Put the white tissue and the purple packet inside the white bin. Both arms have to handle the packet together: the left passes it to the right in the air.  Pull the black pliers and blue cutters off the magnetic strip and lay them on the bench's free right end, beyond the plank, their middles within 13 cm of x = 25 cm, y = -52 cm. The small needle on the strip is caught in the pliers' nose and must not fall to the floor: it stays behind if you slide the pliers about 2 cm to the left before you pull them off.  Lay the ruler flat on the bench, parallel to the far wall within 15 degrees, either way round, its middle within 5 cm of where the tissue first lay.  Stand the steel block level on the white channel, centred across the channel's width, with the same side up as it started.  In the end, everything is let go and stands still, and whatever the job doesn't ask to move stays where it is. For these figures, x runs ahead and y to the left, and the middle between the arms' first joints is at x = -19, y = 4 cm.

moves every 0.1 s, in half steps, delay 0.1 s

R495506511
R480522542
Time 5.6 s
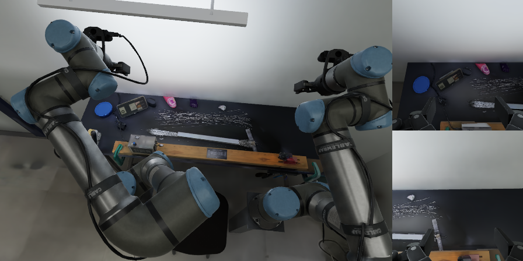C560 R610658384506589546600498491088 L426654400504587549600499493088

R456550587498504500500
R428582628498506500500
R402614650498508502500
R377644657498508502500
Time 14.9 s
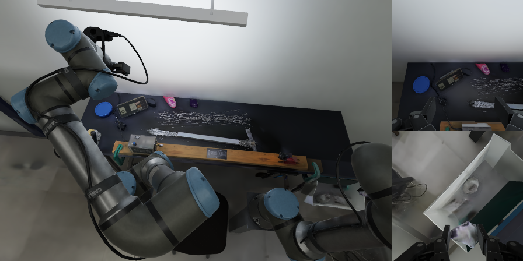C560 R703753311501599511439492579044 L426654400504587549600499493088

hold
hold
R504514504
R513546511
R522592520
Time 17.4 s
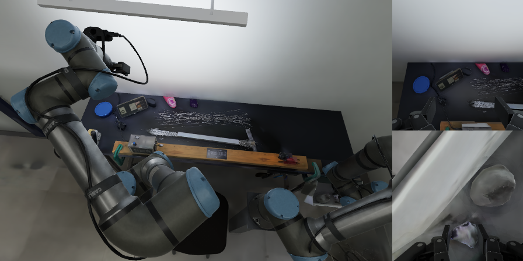C560 R706805319501599510440492579043 L426654400504587549600499493088

R500506500500500500514
R500504500500500500512
R500500500500500500512
R500500500500500500508
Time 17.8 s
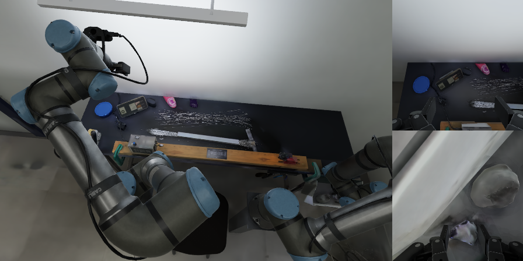C560 R706807319501599510440492579047 L426654400504587549600499493088

hold
hold
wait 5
R500488500
R500476500
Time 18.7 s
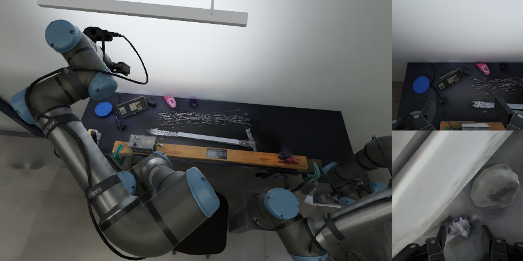C560 R706807319501599510440492579056 L426654400504587549600499493088

R497436494500500500491
R495406488500500500491
R494380484500500500486
R494382484500500500494
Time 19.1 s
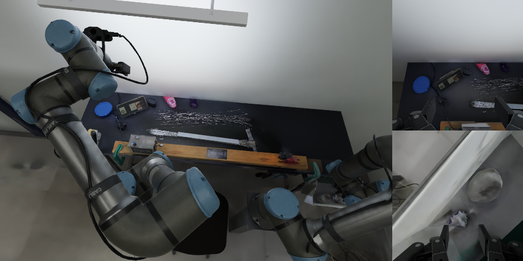C560 R706795318500599510440492579047 L426654400504587549600499493088

R494382482500500500494
R492382483
R491382487
R489384493
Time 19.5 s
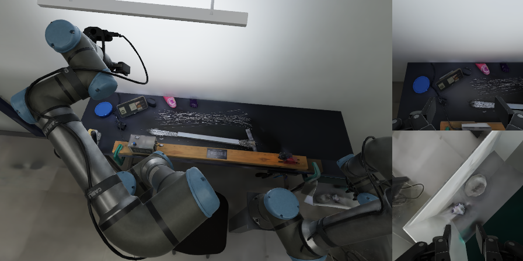C560 R705773315500599510440492579041 L426654400504587549600499493088

R487388509
R484390524
R480392542
R477394549
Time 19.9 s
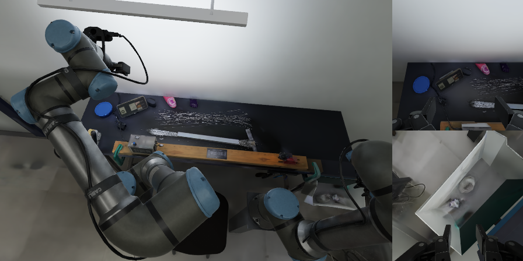C560 R702753317500599510440492579041 L426654400504587549600499493088

R485432534
R493470515
hold
hold
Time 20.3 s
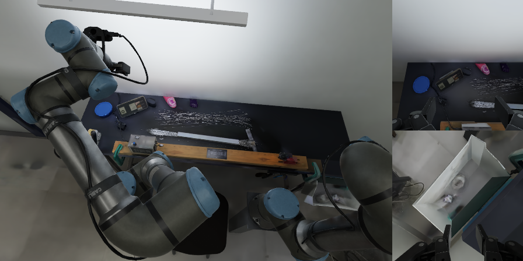C560 R699743322500599510440492579041 L426654400504587549600499493088

hold
R499502506500498500500
R489502527500494500500
R472502559500486500500
R451502591498480500500
R431502615498474500500
R410502631496468500500
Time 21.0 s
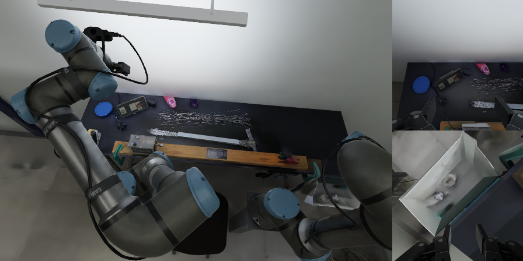C560 R694743333500600510433492574041 L426654400504587549600499493088

R387504642496462500500
R368504646496460500500
R345506644496458500500
R328506633496454498500
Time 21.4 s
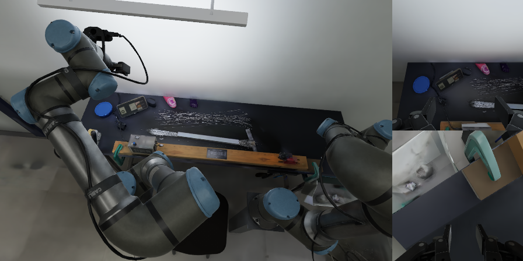C560 R673744359497600507418494556041 L426654400504587549600499493088

R315506619496452498500
R305506601496452498500
R301506582496452498500
R301508558496454496500
